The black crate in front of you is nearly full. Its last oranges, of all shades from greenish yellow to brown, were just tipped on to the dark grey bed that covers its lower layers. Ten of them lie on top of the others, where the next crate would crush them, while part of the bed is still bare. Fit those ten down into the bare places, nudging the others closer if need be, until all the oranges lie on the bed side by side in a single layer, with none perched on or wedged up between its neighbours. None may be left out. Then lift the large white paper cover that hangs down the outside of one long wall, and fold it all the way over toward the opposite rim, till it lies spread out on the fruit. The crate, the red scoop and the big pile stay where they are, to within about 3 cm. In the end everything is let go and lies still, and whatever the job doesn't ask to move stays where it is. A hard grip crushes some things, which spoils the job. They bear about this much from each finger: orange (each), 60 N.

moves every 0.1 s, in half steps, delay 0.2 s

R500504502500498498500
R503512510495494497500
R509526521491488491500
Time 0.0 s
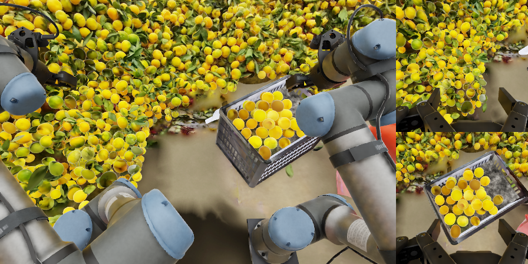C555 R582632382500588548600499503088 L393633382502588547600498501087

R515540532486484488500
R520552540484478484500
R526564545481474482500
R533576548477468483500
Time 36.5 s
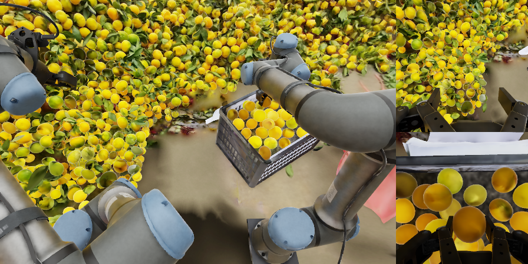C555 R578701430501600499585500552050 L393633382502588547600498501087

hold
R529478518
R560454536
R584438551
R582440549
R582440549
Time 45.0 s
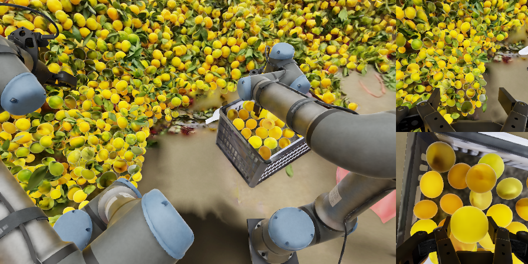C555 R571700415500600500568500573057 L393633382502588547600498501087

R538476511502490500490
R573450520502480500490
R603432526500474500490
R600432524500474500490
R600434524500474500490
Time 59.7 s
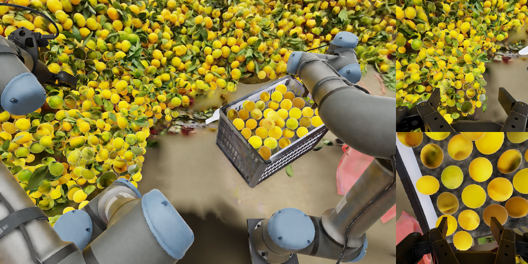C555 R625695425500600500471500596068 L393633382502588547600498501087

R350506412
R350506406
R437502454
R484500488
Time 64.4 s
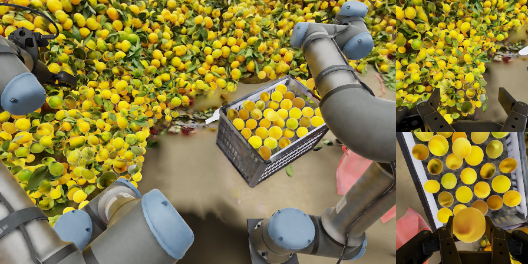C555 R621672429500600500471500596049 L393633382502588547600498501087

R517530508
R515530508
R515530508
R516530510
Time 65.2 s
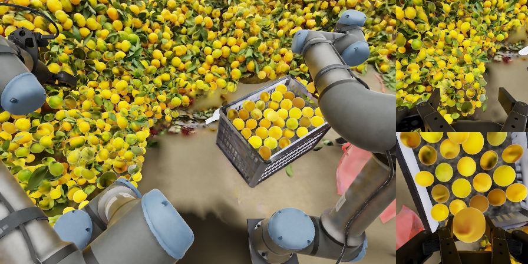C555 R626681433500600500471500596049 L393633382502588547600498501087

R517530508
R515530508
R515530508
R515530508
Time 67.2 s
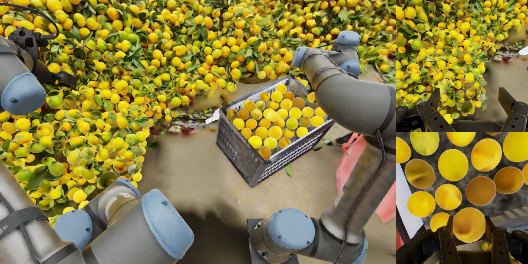C555 R639704440500600500471500596049 L393633382502588547600498501087

R511520509
R506522503
R502526502
R502534500
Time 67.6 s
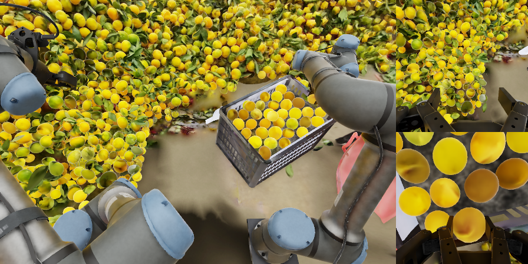C555 R641708442500600500471500596049 L393633382502588547600498501087

R500536500
R500536498
R500526498
R502516498
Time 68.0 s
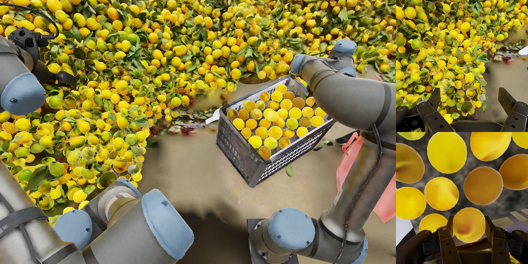C555 R641714442500600500471500596049 L393633382502588547600498501087

R502504500500500500514
R500500500500500500508
R500466500500500500507
R500432500
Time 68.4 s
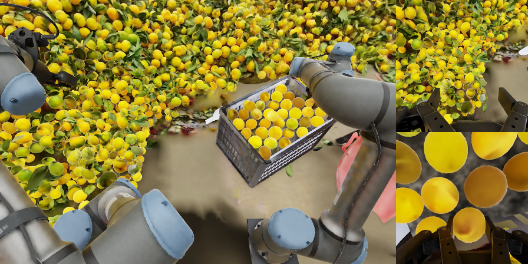C555 R641716442500600500471500596049 L393633382502588547600498501087

R481394491502500500509
R461382481502500500511
R464418485500500500510
R485466494
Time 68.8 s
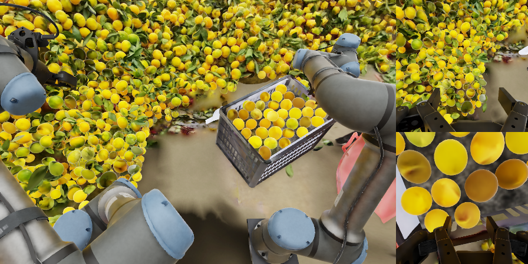C555 R639704441500600500471500596061 L393633382502588547600498501087

hold
hold
hold
R473498494
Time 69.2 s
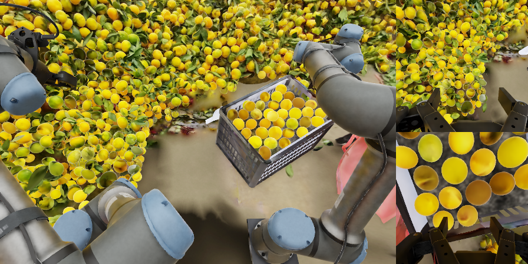C555 R636697439500600500471500596067 L393633382502588547600498501087

R408490476
R329482447
R282480415
R283488391
R321498390
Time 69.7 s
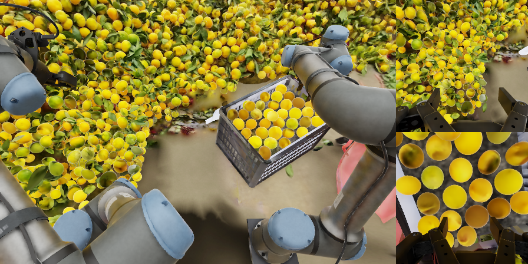C555 R616695433500600499471501596067 L393633382502588547600498501087

R384502417
R448502459
R486498490
hold
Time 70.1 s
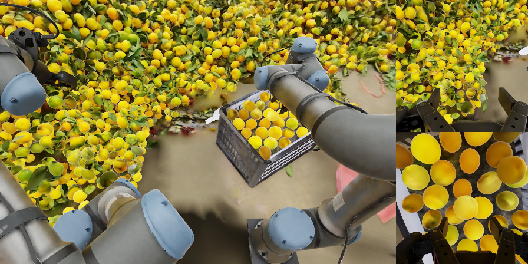C555 R587695416500600499471500596067 L393633382502588547600498501087

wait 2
R500510500502502500500
R500522498
R499532496
R500526498
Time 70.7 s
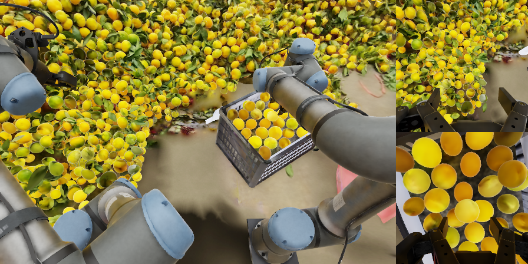C555 R586696415500600500471500596067 L393633382502588547600498501087

R500528498
R500530500
R500536498
R500534500
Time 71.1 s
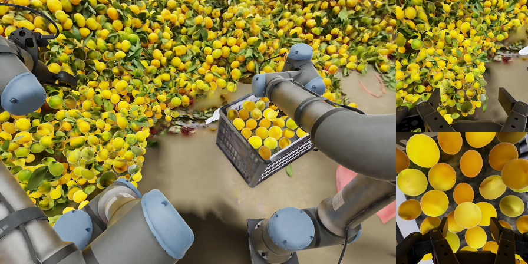C555 R586700415500600501471499596067 L393633382502588547600498501087

R502534500
R502528500
R502518498
R502510498
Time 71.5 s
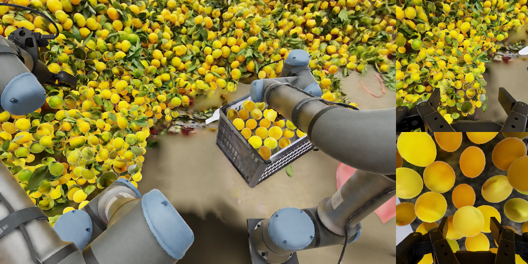C555 R586706415500600501471499596067 L393633382502588547600498501087

R500504500500500498463
R500500500500500498463
R500498500500500500464
R502496500500500500478
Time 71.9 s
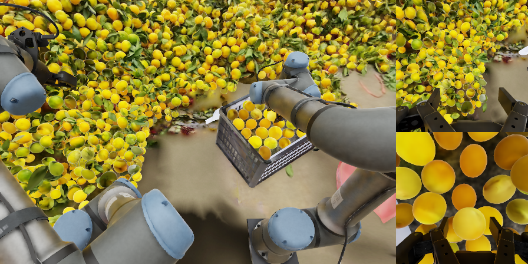C555 R586708415500600501471499596058 L393633382502588547600498501087

R500452500500500500480
R500408500500500500481
R500420502500500500481
R500466500
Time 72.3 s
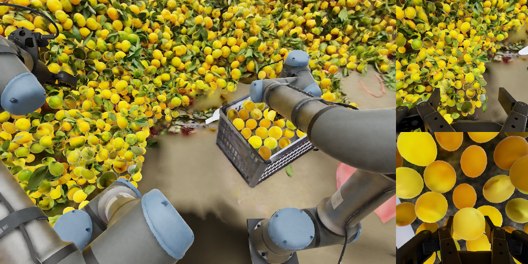C555 R586704415500600500471500596049 L393633382502588547600498501087

hold
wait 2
R508498513
R528494543
R560490585
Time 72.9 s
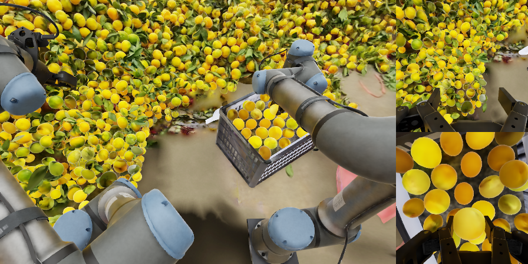C555 R586696415500600500471500596049 L393633382502588547600498501087

R593492618
R622500637
R642510638
R655522626
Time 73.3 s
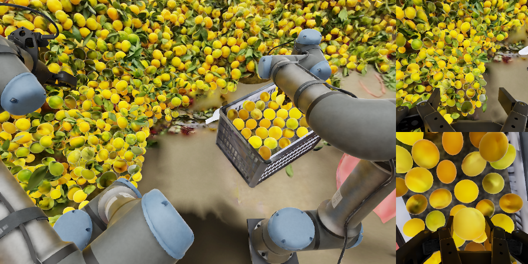C555 R598695431500600500471500596049 L393633382502588547600498501087

R650528604
R628530575
R585522543
R539512517
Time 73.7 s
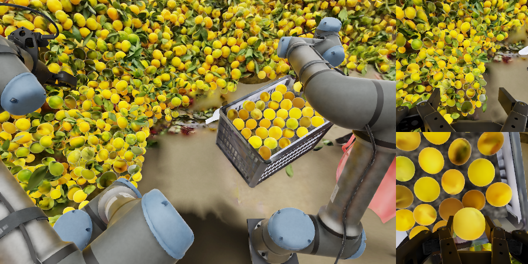C555 R622697452500600500471500596049 L393633382502588547600498501087

R510504503
hold
hold
hold
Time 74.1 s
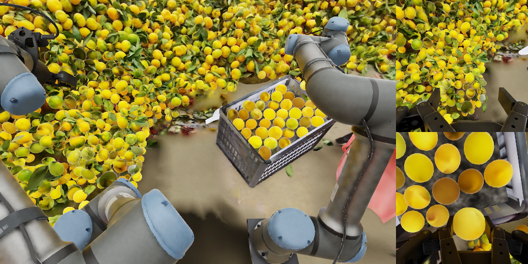C555 R632700457500600500471500596049 L393633382502588547600498501087

R500514500
R500526500
R500534500
R500534500
R500534500498498500490
R500534500
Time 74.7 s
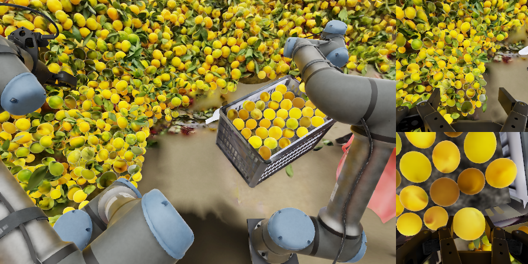C555 R633704457500600500471500596049 L393633382502588547600498501087

R500534500
R500532500
R500534500
R500534500
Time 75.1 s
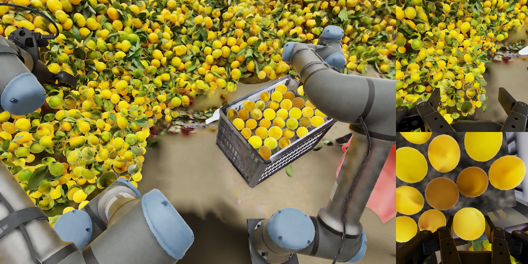C555 R633710457500600499471501596049 L393633382502588547600498501087

R500536498
R500526498
R500516498
R500504500500500500514
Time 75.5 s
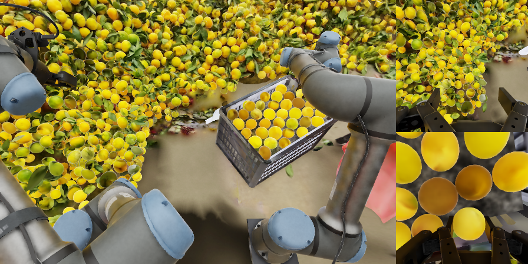C555 R633715457500600499471501596049 L393633382502588547600498501087

R500500500500500500507
R500466500500500500507
R500432500
R479394493502500500509
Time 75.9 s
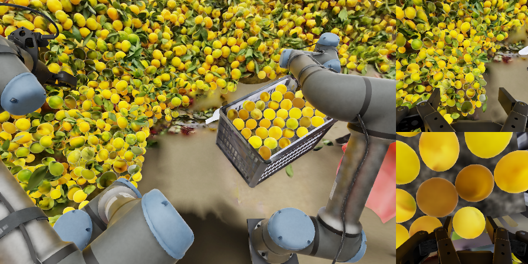C555 R633716457500600499471501596055 L393633382502588547600498501087

R458382486502500500509
R462418487502500500509
R485466494
hold
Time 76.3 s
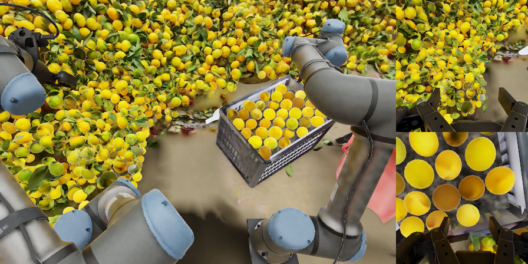C555 R628699455500600499471501596064 L393633382502588547600498501087

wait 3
R465494497
R383488484
R280484456
R218484420
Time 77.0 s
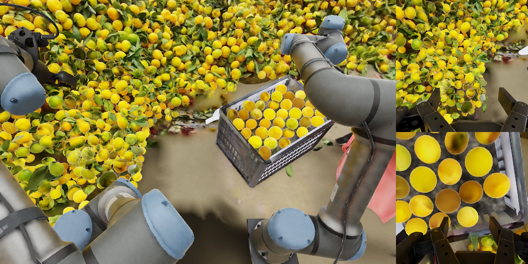C555 R624697455500600500471500596065 L393633382502588547600498501087

R310490438
R328494423
R344502413
R344502407
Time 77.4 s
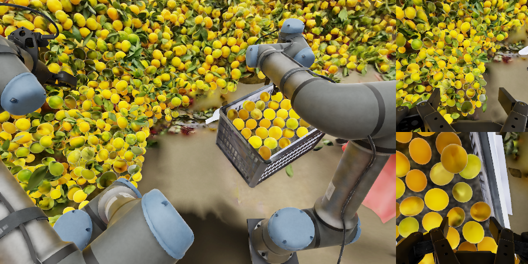C555 R585695444500600500470500596065 L393633382502588547600498501087

R433502455
R484500490
hold
hold
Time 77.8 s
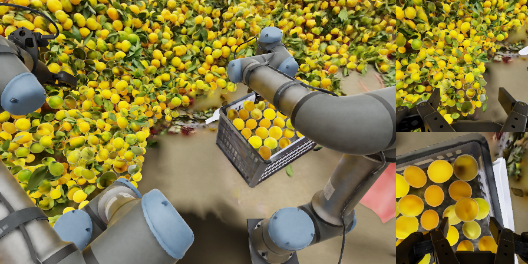C555 R563695431500600500471500596065 L393633382502588547600498501087

hold
R498512498
R495524497500502500500
R493534493
R493528495
R497528496
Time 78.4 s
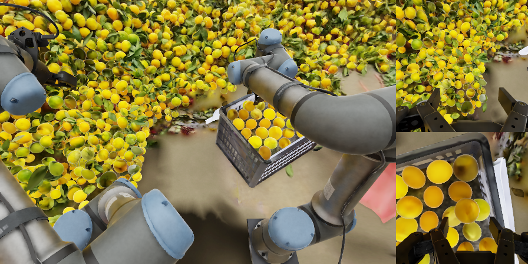C555 R563697431500600500471500596065 L393633382502588547600498501087

R500532500
R500536498
R500536500
R500536498
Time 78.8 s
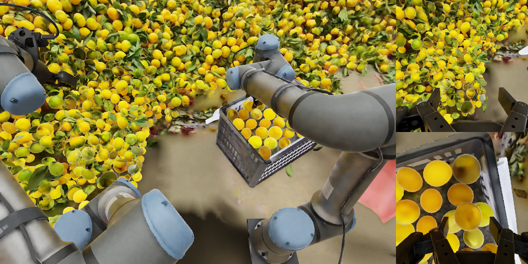C555 R562702430500600500471500596065 L393633382502588547600498501087

R500528500
R500518498
R500510500
R500506498500500500464
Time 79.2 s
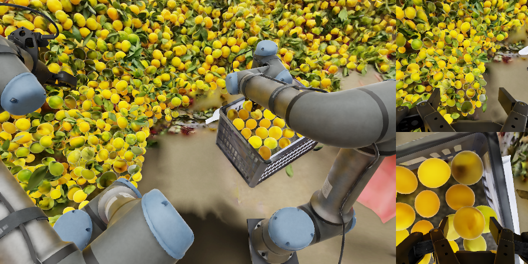C555 R562707430500600500471500596065 L393633382502588547600498501087

R500502500500500500464
R500498498500500500466
R500496500500500500479
R500452500500500500481
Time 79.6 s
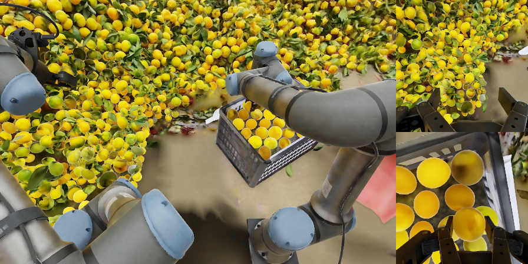C555 R562708430500600500471500596049 L393633382502588547600498501087

R500408500500500500481
R500420502500500502482
R500466500
hold
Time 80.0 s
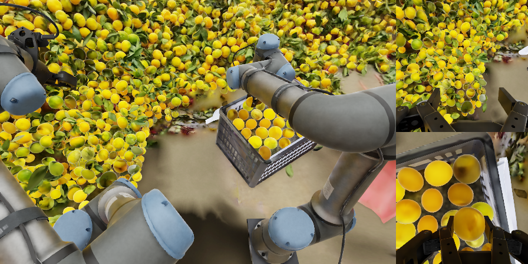C555 R562699430500600500471500596048 L393633382502588547600498501087

hold
hold
R508500513
R537496545
R579494588
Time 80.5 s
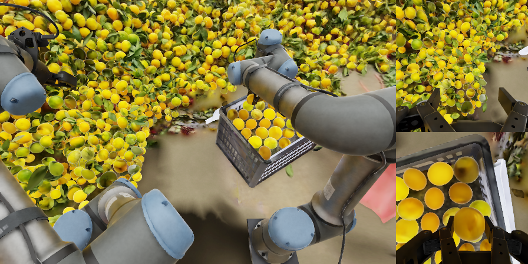C555 R562696430499600500471500596048 L393633382502588547600498501087

R624494622
R662502637
R692510633
R706520615
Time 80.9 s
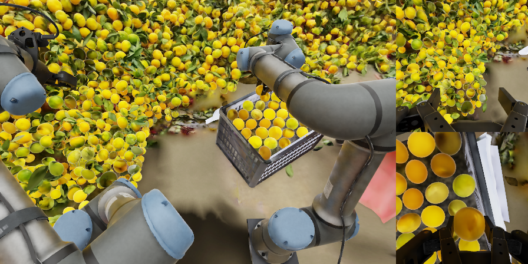C555 R574695443499600500471500596048 L393633382502588547600498501087

R698524590
R668524561
R612518535
R550510513
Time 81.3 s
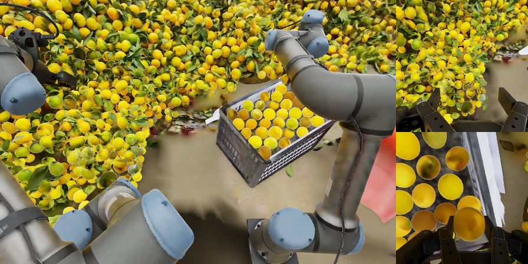C555 R610698465499600500471500596048 L393633382502588547600498501087

R512504502
hold
hold
hold
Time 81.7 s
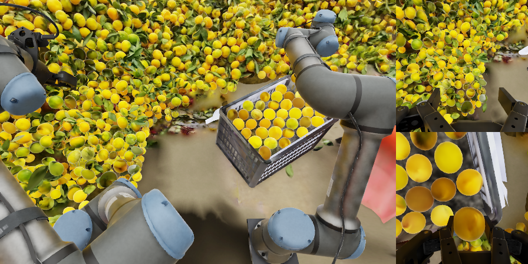C555 R624700470499600500471500596048 L393633382502588547600498501087

hold
R500514500500500498490
R500524500
R500534500
R498534500
R498536500
R498532498500498498490
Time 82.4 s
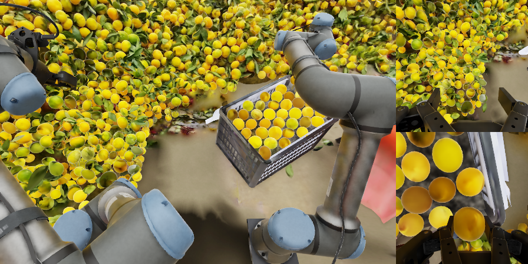C555 R624704470500600500471500596048 L393633382502588547600498501087

R500532498
R500532498
R500534500
R500532500
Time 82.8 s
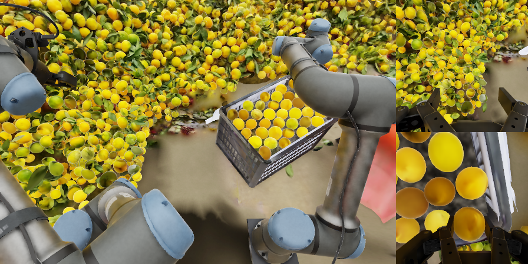C555 R624709470501600500471500596048 L393633382502588547600498501087

R500530500
R500524500
R500516498
R500512498
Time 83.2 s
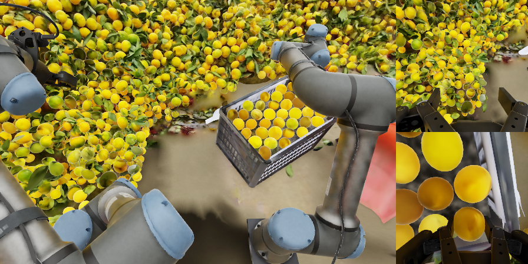C555 R624715470501600500471500596048 L393633382502588547600498501087

R500506498500500500514
R500500500500500500507
R500464500500500500507
R500430500
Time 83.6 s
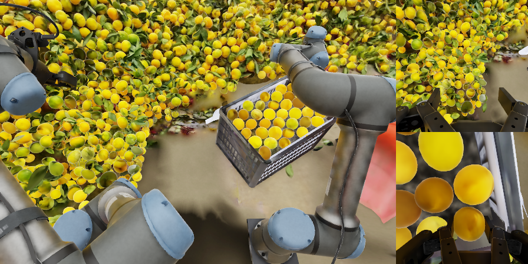C555 R624717470501600500471500596051 L393633382502588547600498501087

R500436500
R500468500
R500496500
hold
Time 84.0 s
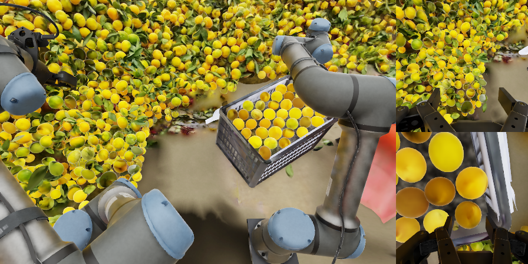C555 R624708470501600500471501596054 L393633382502588547600498501087

hold
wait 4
R497454496
R495408493
R486386474500516500533
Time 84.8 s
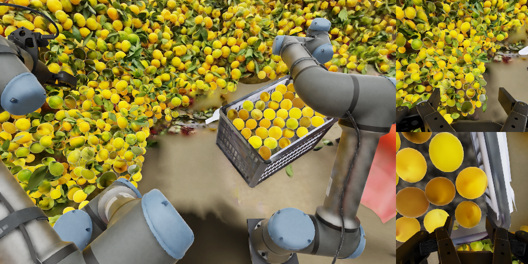C555 R624707470501600500471500596054 L393633382502588547600498501087

R476402457500534500533
R470414444500546500532
R470414444500546500519
R470416444500544500507
